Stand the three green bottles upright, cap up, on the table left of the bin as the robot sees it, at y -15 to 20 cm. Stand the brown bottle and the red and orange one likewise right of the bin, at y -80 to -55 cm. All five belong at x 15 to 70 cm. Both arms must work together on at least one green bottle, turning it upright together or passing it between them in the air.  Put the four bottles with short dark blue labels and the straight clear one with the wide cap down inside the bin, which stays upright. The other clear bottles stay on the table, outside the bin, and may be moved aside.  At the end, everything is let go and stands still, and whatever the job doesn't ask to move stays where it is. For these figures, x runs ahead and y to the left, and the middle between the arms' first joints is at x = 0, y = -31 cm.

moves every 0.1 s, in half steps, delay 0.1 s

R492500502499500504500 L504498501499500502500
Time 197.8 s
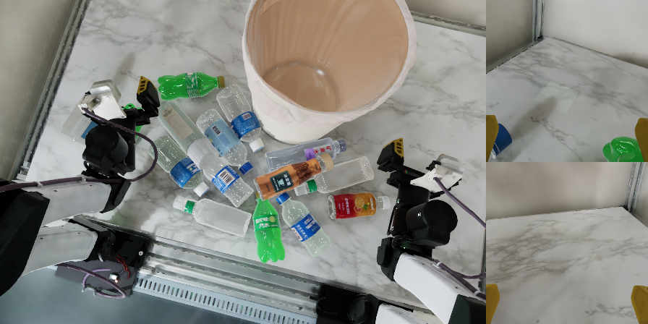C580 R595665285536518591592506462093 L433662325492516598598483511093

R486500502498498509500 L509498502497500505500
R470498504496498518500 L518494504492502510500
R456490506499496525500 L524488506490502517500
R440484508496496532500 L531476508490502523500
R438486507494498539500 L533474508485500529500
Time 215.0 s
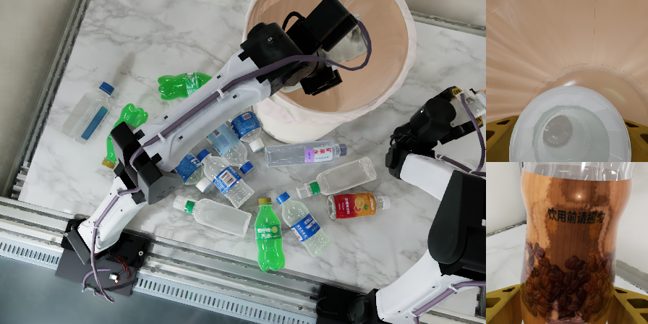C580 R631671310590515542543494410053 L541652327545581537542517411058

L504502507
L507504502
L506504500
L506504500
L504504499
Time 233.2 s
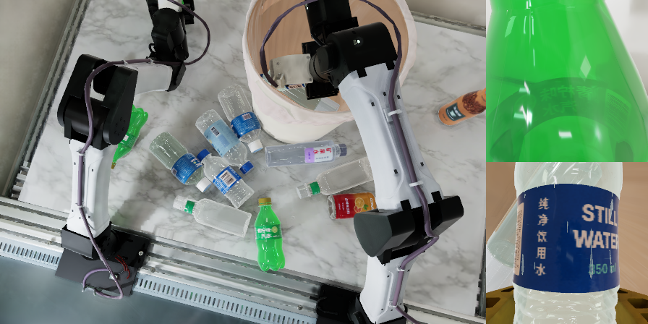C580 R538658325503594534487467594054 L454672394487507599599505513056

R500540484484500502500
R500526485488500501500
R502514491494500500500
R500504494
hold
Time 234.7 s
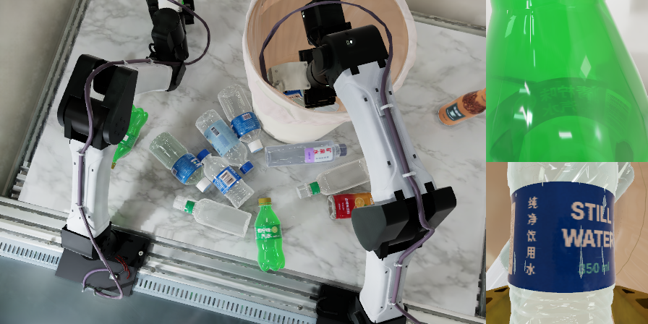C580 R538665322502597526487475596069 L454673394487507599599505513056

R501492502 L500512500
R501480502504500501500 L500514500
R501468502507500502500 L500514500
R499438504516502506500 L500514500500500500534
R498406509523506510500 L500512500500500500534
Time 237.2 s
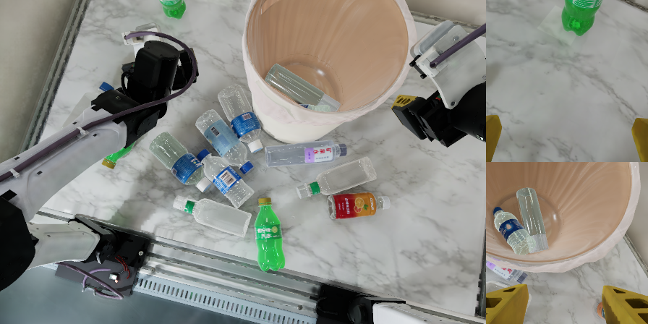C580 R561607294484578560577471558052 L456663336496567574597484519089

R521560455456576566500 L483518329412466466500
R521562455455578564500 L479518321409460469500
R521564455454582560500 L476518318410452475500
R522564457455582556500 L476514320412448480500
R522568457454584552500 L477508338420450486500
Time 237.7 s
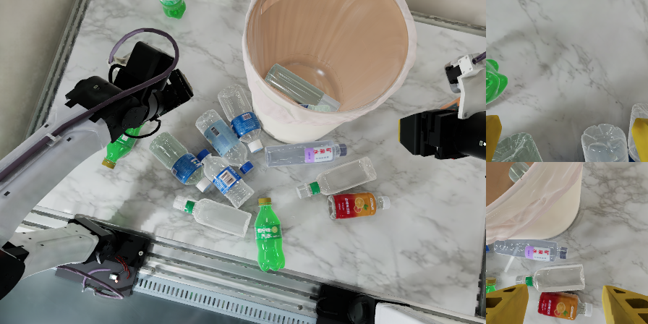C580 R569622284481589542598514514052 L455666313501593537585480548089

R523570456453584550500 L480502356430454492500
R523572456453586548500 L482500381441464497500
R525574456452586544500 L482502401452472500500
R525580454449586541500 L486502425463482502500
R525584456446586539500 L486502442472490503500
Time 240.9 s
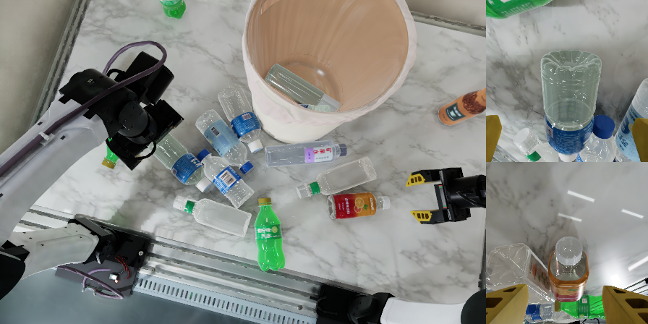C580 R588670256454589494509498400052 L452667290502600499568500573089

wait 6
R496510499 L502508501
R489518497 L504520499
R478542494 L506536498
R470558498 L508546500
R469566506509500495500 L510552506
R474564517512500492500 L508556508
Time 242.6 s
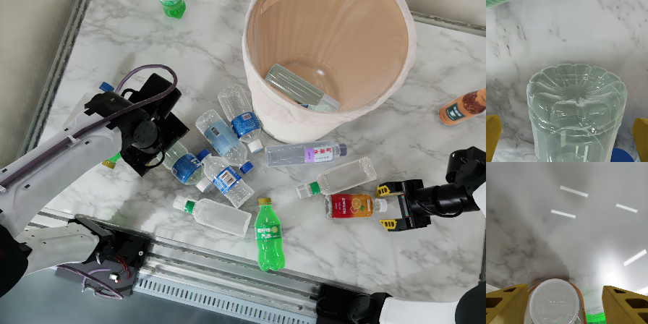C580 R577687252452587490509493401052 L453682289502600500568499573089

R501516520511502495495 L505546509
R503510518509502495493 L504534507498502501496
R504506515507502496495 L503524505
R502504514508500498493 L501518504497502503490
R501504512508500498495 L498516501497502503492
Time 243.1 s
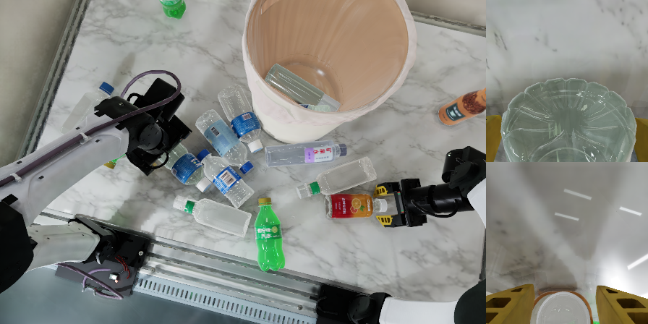C580 R577689253453588492508495400042 L453687290503600501568497573084

R501502510506500498481 L498516499495502503489
R502500506504500499483 L497516497495502503492
R503496505504500499491 L497512497495500503479
R503494503502500499494 L498504499498500501483
R507482504501500498494 L500498500500500500491
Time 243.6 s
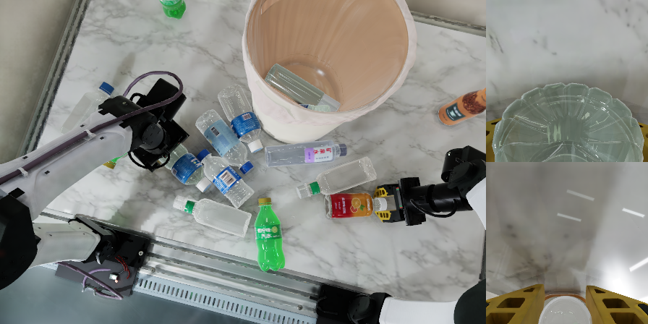C580 R577689254454588494508497400028 L453689290502600500568499573062

R509472504501498498494 L500496500500500500494
R513448503502500499504 L498484501500500500494
R515424502 L500472500500500500494
R521416507510486491500 L500442500500500500504
R523418510520472482500 L500414500
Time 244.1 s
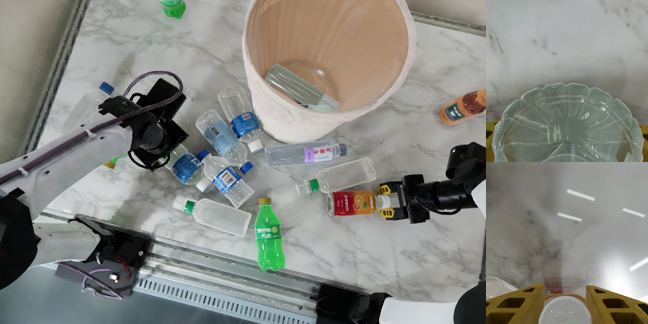C580 R578685256454589494508498400028 L453689290502600499568499573060

R526428514525456470500 L503392505503502497500
R531438514529446463500 L502384501505502497500
R529450515527444462500 L500404494
R533456514525448462500 L496424486500504500500
R533464514520460466500 L493450483
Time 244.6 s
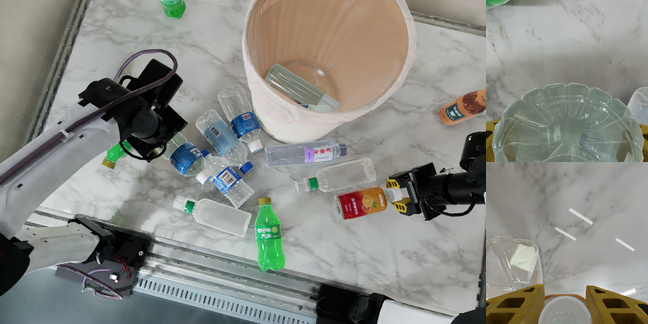C580 R580675260466594500532512406028 L456674293505600503569495573060

R533466514517468471500 L491464484
R529470515514478475500 L495468489
R529474515513484480500 L497468495
R525476514512490482500 L499468496
R525476514510492485500 L499468496
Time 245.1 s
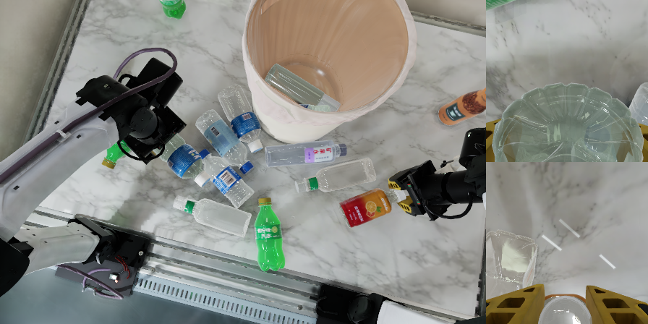C580 R582674260474596500545512412028 L455672292503600501569497572060

R523476515511494487500 L499472496
R523474515511494487500 L499482496
R520478511509496489500 L497494497
R514486507506496492500
R507496502
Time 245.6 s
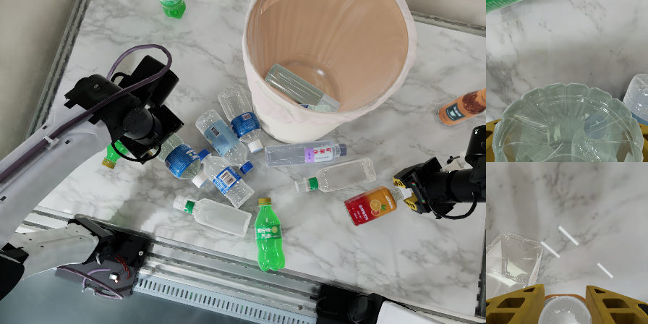C580 R584671261478598504549514414028 L455668291504600502570496572060

R504502501
hold
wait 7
R501500504501496498500 L507492504503500497500
R502498506504492493500 L513482509505502495500
R508492514510480485500 L527454517511506489500
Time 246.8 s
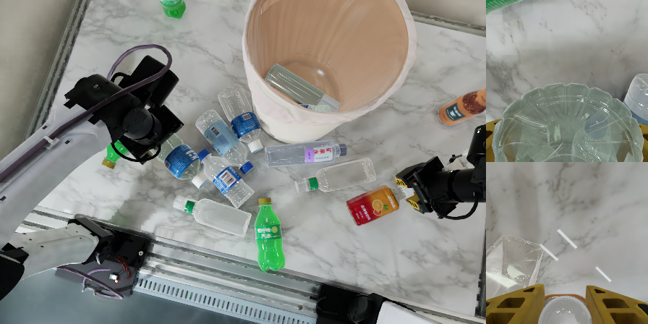C580 R585671262480598504550514415028 L455668291504600503570495572060

R512486522516468475500 L539430523517510485500
R517476531522456465500 L555398527525516477500
R521466538526448458500 L564376528530520473500
R526460543528446451500 L570356529535524470500
R529460546527446447500 L572350530539528469500
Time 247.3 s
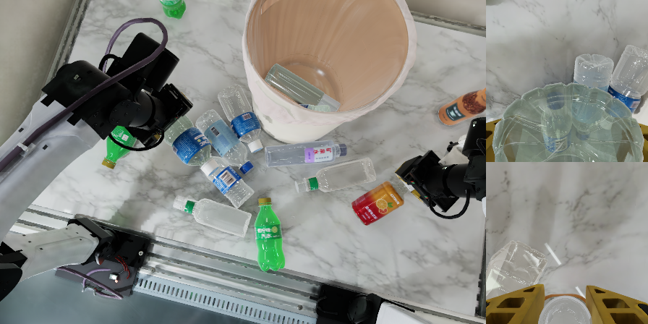C580 R586668266494599511569512429028 L465651299518597518573475564060

R532460549527450445500 L572354528539532469500
R533462553527454445500 L569360527540534471500
R534464557526464443500 L569366527542532472500
R533464561528470443500 L574372530542532472500
R530466566533482446500 L580378536542530472500
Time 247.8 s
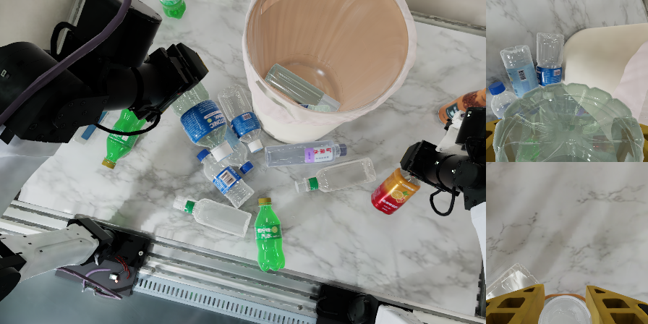C580 R590661276517595528589497454028 L478621304540584537575447539060

R529464571538492448500 L589376546541528468500
R529460575545504453500 L600382556540522464500
R527456578551512459500 L608386562537516461500
R526452580559522465500 L609402568536510463500
R526450582565528472500 L611416572535506468500
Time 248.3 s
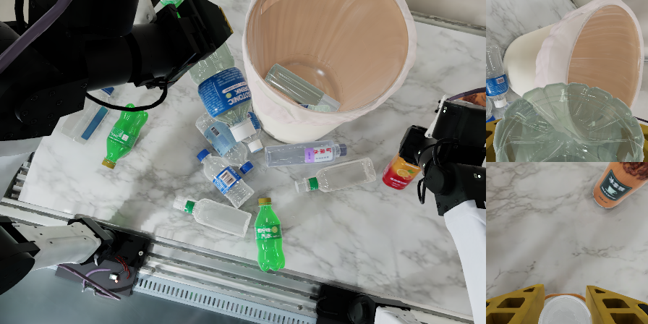C580 R593658288538580546589482457028 L491599310558567547568429517060

R522454581571534481500 L612438577534504474500
R519460580574536488500 L612452584535500478500
R516482566565532495500 L607470583536500486500
R514500552555528498500 L600482581540498493500
R513520532539520500500 L589490569543504505500
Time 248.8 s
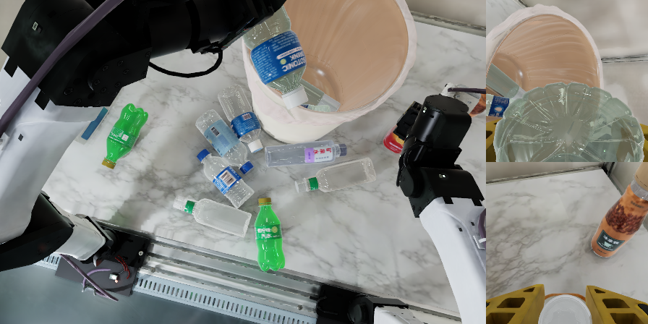C580 R595654300553558562580490441028 L510593320566555551562422504060

R510528520527514499500 L578496560547510512500
R508526512520510499500 L569500550551518519500
R505524509516508500500 L563508543553522527500
R504514507514506498500 L562514537554526531500
R503508505512506499500 L561520533553530533500
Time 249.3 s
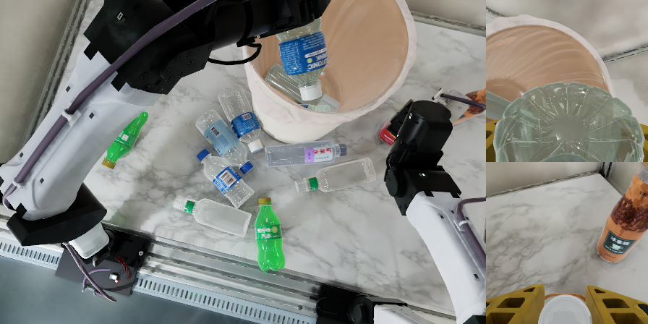C580 R596660303556552564577496436028 L522599325565555553572434481060

R503504503510506499500 L560532531554534539500
R502506501510506499500 L562538529555538541500
R502508499508506500500 L565562526552544548500
R502508499508506500500 L568582521552550554500
R500508500506504498500 L567612519542552557500
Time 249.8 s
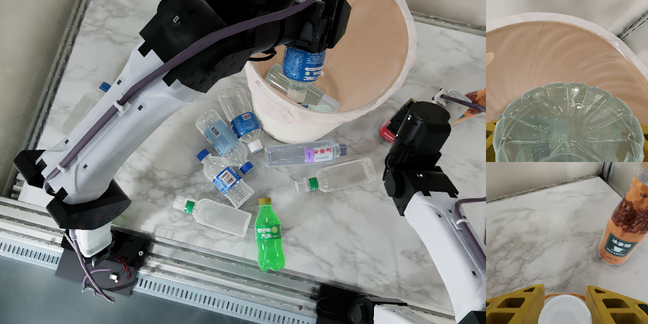C580 R596660304557550565576498435028 L531609326562560550577464447060

L562638514532552558500
L550650509518546551500
L540654504508538545500
L531634500501528535500
L527616499497520526500
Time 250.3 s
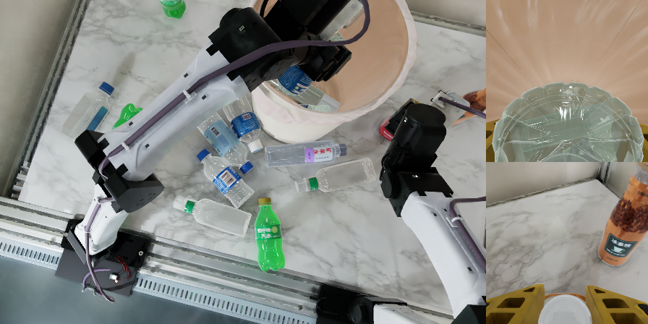C580 R596660304559547566575499434028 L539635326552575541565496424060

L525592501496512516500
L524574504496508509500
L522558506497504505500
L522554504
L522544504
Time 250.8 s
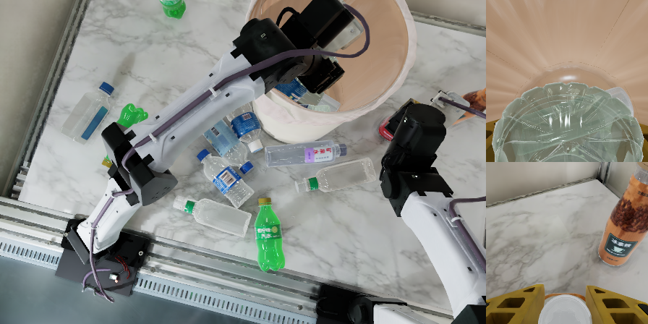C580 R596660304559547566575499434028 L539649326545582535561501421060

L519536503
L522530504
L522528506
L522524506
L522522506
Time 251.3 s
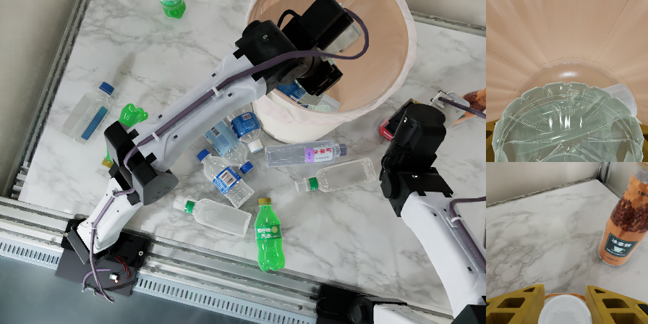C580 R596660304559547566575499434028 L539651326544583534561501421060

L522522506
L518518505
L514512505
L507504504
L503498503
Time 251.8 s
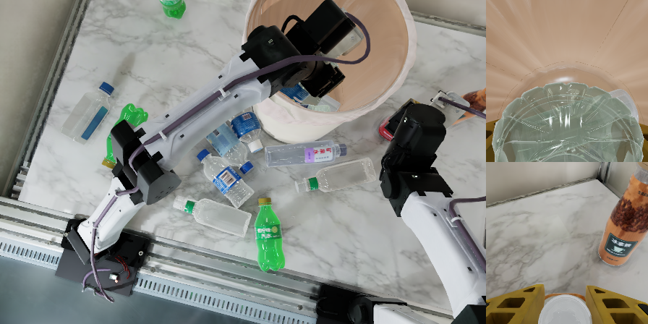C580 R596660304559547566575499434028 L542654326545582534560500420060

L501496502
L500496500
L498496501
L498496501
L498496501
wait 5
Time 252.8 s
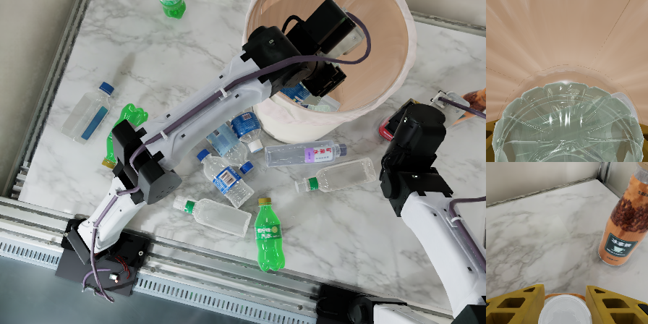C580 R596660304559547566575499434028 L542654326546582535560500420060

hold
L496502499
L495504497
L495506497
R500506500 L495504497497500503524
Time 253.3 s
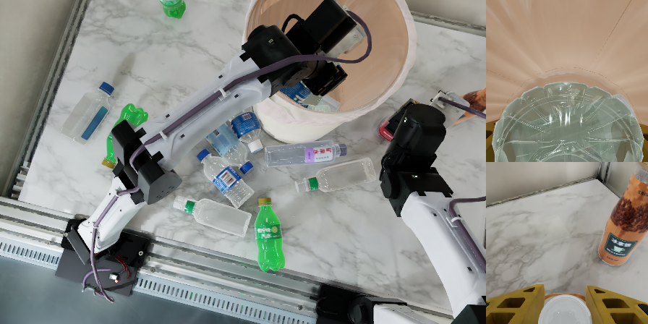C580 R596660304559547566575499434028 L543653327547581535560500420060

R500510500 L495504497497500503524
R500512500 L498502499499500502515
R500514500
R500514500 L499492498502500499500
R500514500 L498480501503500497500
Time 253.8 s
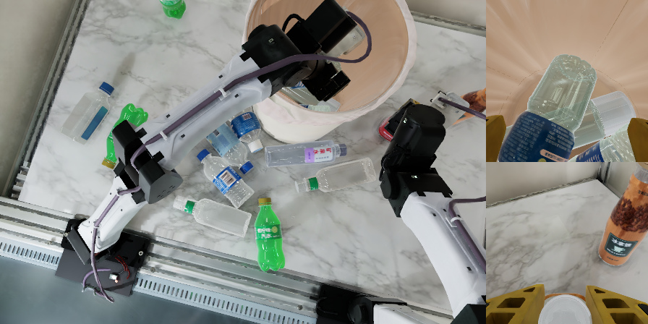C580 R596660304559547566575499434028 L542654326546582534560500420083

R500514500498500501531 L496448501508500492500
R499514498496500501531 L496416499511500487500
R500508500498500501519 L489370499521502480500
R501490504 L483324498530502471500
R496476499 L465276493541502466500
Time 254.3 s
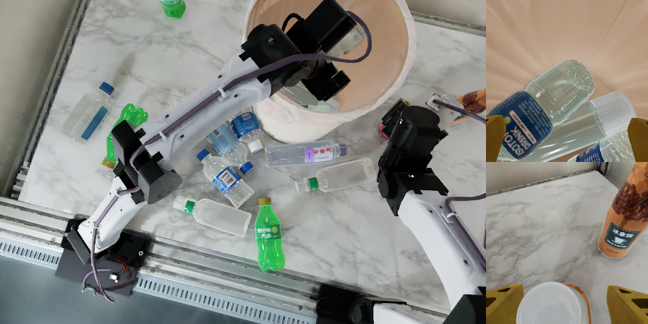C580 R596664303559549564575497434058 L542651326547581535559501419083

R490468494 L456250491547502460500
R483452484 L439262488545500461500
R478434473506502500500 L428286486542496464500
R476416463508504500500 L401332479528490472500
R478410456508506500500 L380360477516486475500
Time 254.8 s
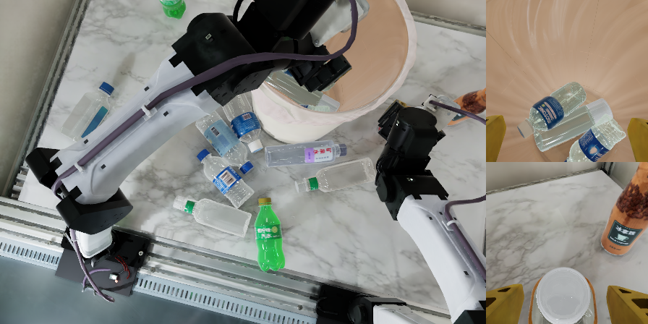C580 R593661301557550566577497436058 L533617320561565545556505417083

R477420454504506501500 L351394470501482479500
R478430456502504499500 L336414459491478482500
R473438460500500500500 L331456448483480492507
R468440465500496500500 L332496438480484503507
R460442465500490500500 L340544438478488518500
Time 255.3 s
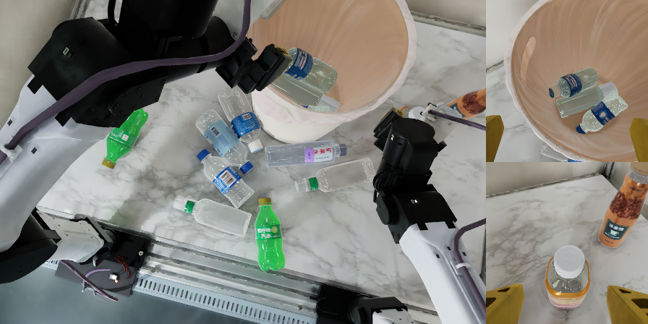C580 R585652294554551567579496439058 L504603314559563551565501424088

R455444464500486500500 L345574438477492529500
R449450466498480501500 L351592441478492535500
R446458467496476501500 L356600442478494535500
R442470468492470500500 L358602443482490532500
R438476469490466501500 L361600446484488527500
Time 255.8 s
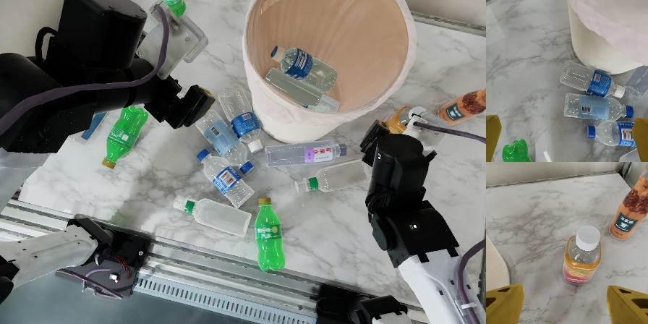C580 R575648288545554571586494450058 L475621305540581542571502429089

R436482472490464501500 L368602449490484523500
R434486472488464501500 L372602454493480521500
R434490472488462501509 L377604461501474518500
R436492472488460501509 L383602472509470516500
R434490472490458501508 L392594484518468514500
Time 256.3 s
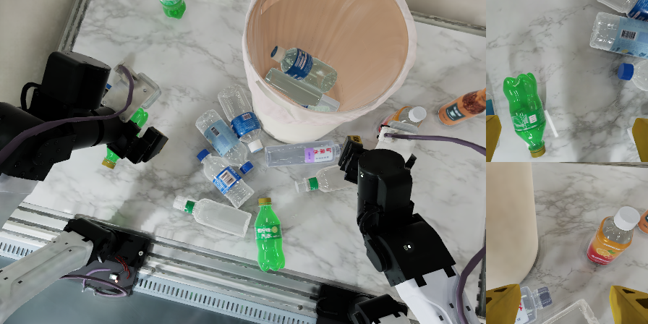C580 R562649283530561573595489471065 L450647293522592532579503438089

R434492472490458501500 L399584494526466512500
R428498470487454499500 L414568505530470511500
R423502467485450500500 L426554512530474511500
R420504466485448500500 L447532518527480509500
R420502466486448502500 L460518521525484508500
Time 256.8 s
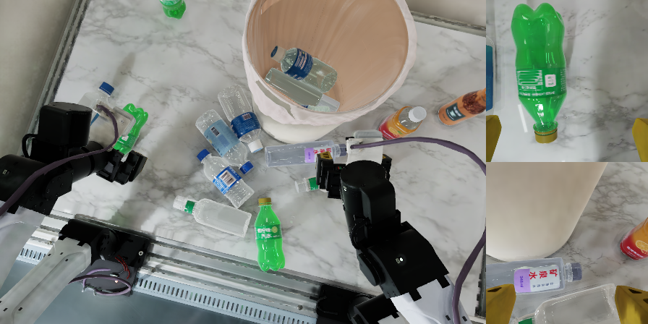C580 R549652278510568572599487498070 L433666287509592538588510453089

R421502468486450504500 L473502522522488506500
R424502471485452506500 L479494520520492505500
R425502475486456508500 L484490517518492505500
R426502481484458510500 L483492513516494506500
R425500483485462512500 L484492510514494505500
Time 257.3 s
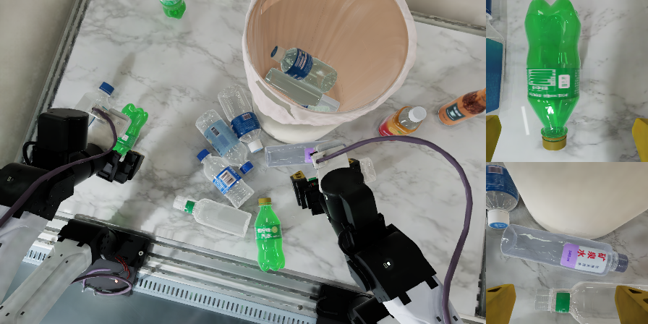C580 R535656273490576564596489528070 L430668289507590542589513457089

R424496487483464515500 L486494510512494505500
R424496487484466517500 L488494509509494504500
R425496489482468519500 L491496506507496502500
R425498489480470520500 L495498503
R425498489479472522500
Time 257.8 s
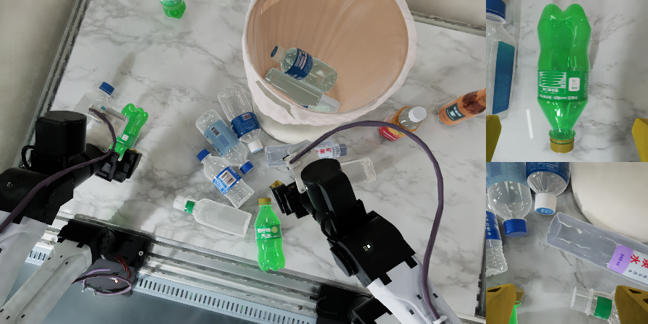C580 R524661270475583550589499546070 L429668290504588547590517460089

R425496489477472523500
R424498487477474523500
R424496487478474525500
R424498487476476525500
R424496487474476528500
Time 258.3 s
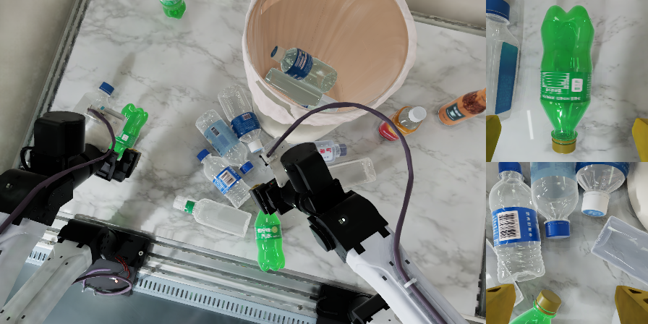C580 R512666269462586533582515556070 L428667290504588548590518460089

R424496487474478528500
R432492487478480525500
R442488487481482522500
R458480491488488518500
R471476493492492515500
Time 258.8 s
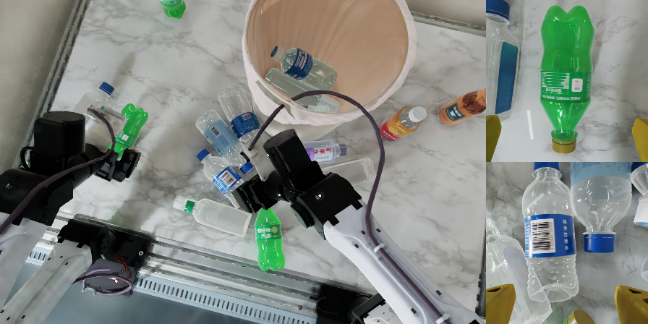C580 R502671268451586516574531560070 L428667290504588548590518460089

R480476495495494512500
R484476496496496509500
R485478498496496509500
R487480497498496509500
R489482499498496507500
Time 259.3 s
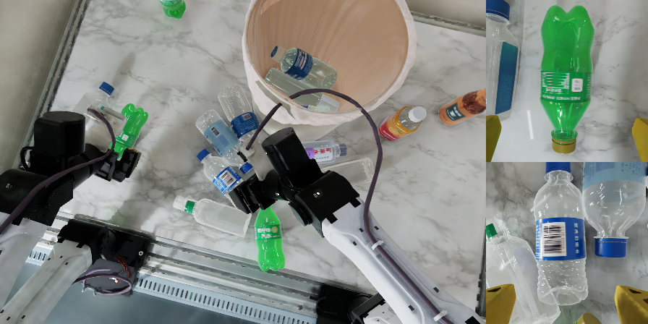C580 R500669267448584514572535560070 L428667290504588548590518460089

R495490497
R498494499
hold
hold
hold
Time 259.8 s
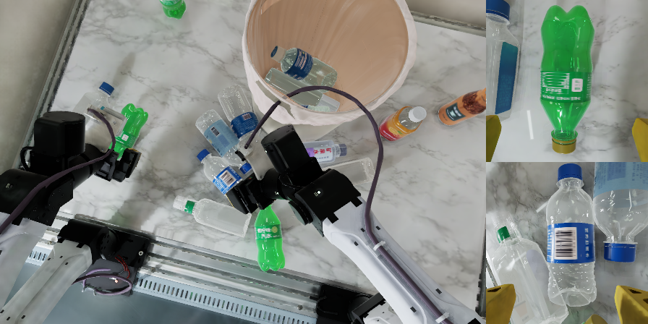C580 R498667267445583512570537561070 L428667290504588548590518460089

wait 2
R499512502503498497500 L499512504
R497520503505496497500 L499522511
R488546503503496497500 L496550522501502502500
R478568504502496499500 L496570532502504501500
R472582497 L497580534502506499500
